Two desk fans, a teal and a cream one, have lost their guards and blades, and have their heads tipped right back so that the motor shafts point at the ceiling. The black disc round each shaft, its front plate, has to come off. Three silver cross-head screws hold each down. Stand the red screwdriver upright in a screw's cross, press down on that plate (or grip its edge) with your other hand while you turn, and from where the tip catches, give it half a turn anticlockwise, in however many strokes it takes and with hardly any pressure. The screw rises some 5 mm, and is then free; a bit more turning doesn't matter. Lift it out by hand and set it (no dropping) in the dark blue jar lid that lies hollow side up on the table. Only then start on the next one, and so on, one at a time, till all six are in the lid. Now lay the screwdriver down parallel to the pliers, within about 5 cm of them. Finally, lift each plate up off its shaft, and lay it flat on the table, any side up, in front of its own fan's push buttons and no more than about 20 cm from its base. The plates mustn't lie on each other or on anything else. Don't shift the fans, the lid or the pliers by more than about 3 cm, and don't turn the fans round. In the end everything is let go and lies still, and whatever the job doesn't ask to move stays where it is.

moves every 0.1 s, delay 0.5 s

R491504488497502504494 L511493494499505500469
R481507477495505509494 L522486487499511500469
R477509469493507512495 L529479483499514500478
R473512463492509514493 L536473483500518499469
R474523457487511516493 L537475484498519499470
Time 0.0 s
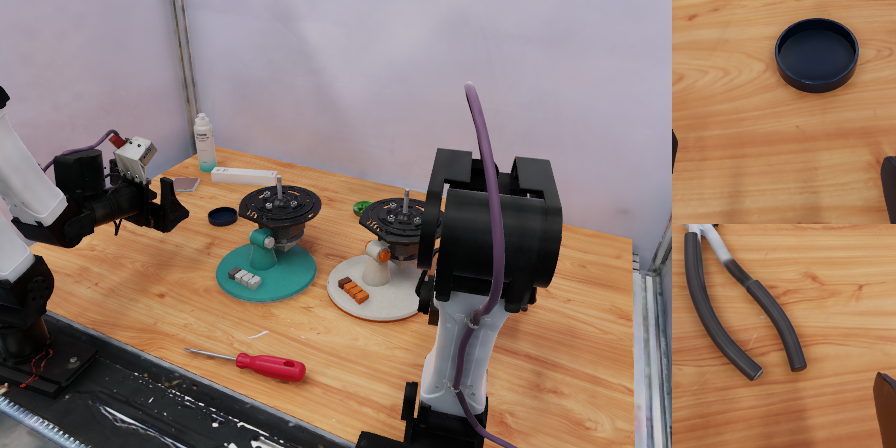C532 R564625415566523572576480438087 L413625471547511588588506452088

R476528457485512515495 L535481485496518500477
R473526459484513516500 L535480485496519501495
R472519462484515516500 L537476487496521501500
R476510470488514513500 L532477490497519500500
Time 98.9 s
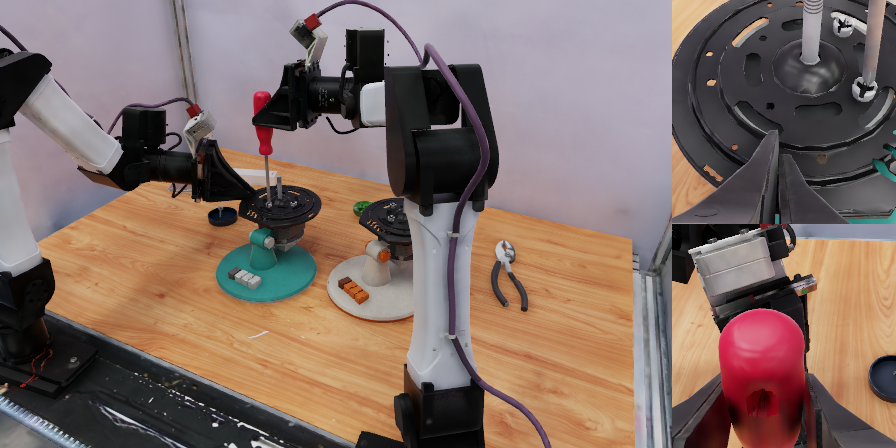C532 R466574456406507533534511593029 L455613462600506506506501400000

R502463492511500502490
R501476495508500501490
R500491500505500500490
R500504503
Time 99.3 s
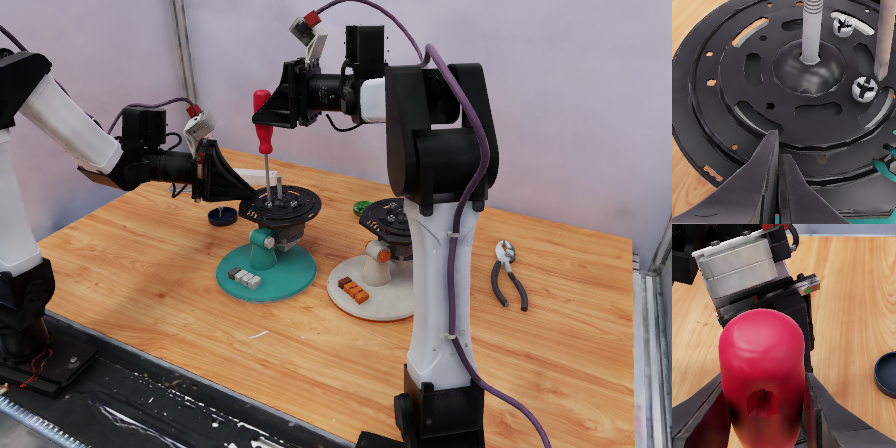C532 R466573456406508533534512593029 L455613462600506506506501400000

R500509504
R499509503
R499509503
R500509503
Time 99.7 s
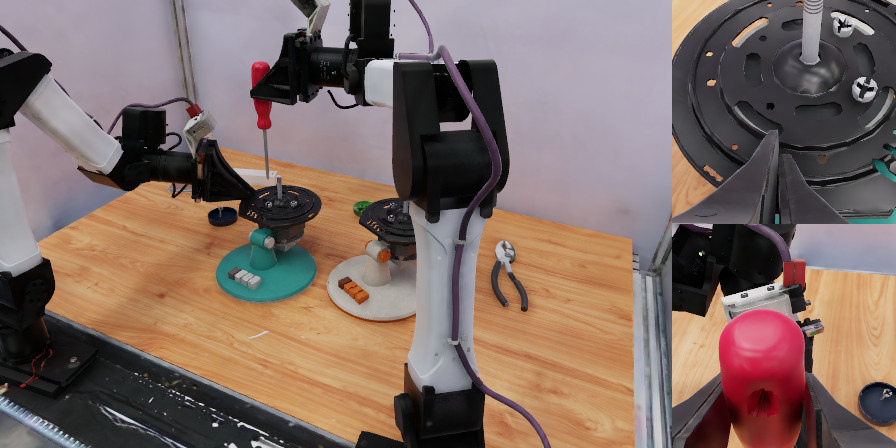C532 R467561453406503533534503594029 L455613462600506506506501400000

R499509503
R500509503
R500509503
R500509502
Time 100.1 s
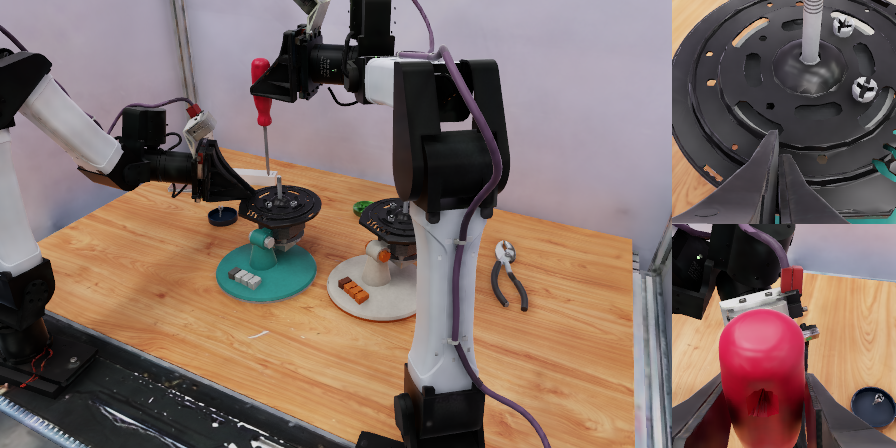C532 R467561453406503534534501594029 L455613462600506506506501400000

R500507501
R500504500
hold
hold
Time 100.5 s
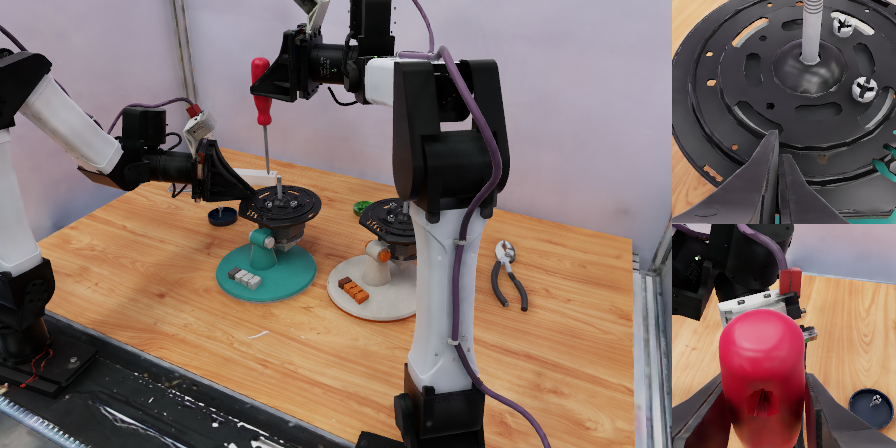C532 R467561453406503534534501594029 L455613462600506506506501400000

hold
R500501500499504500490
R500502500499508500490
R501502500499516500490
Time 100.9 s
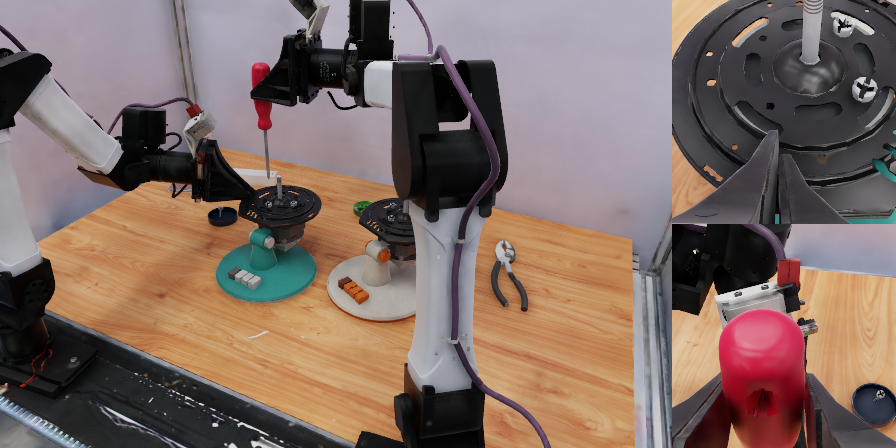C532 R467563454406503533534502594029 L455613462600506506506501400000

R501495500501522501490
R502483498505527501490
R503471498508529502490
R505468501509531502490
R507472503508532502490
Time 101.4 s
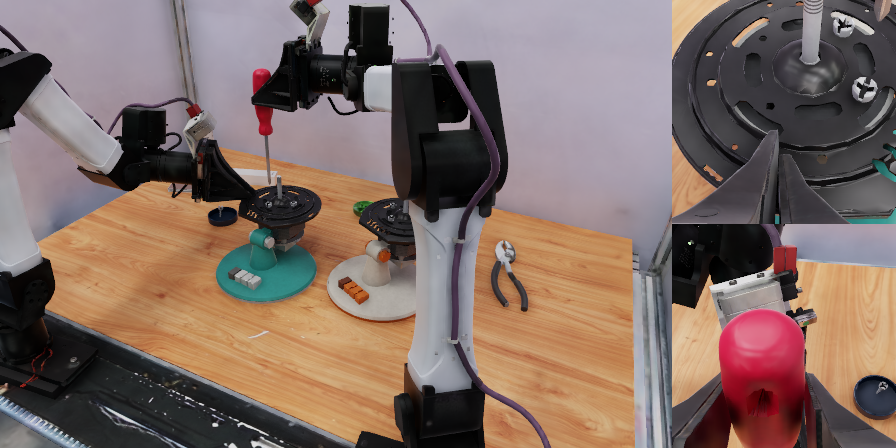C532 R467569455407506537538506592029 L455613462600506506506501400000

R509477506506533502490
R511480506505533502490
R512479506505534503490
R514477505506534503490
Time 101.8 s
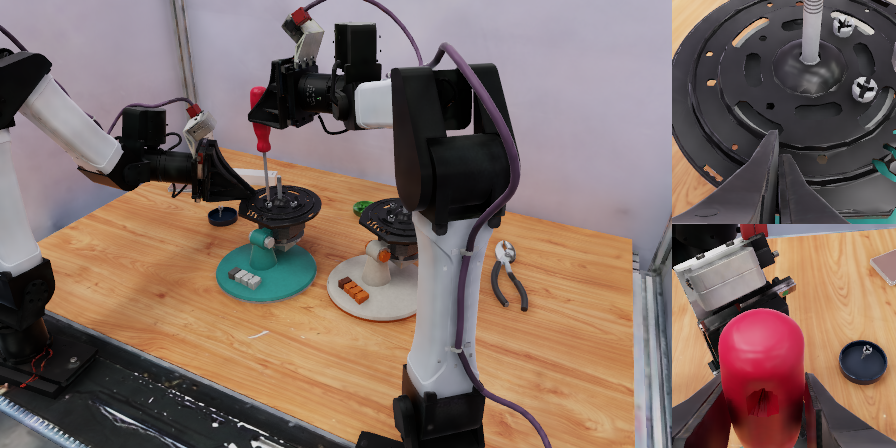C532 R465571453418509557558505582029 L455613462600506506506501400000

R515475504507534504490
R516473504508534504490
R518472504508535505490
R518471503508535505490
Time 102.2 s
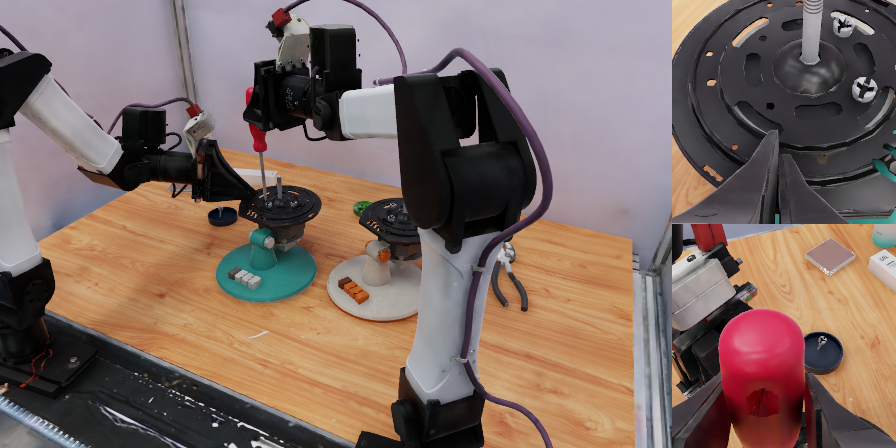C532 R464573453436511576577502564029 L455613462600506506506501400000

R519472502508535506490
R519475502507535506490
R518477504507535506490
R516479505506535506490
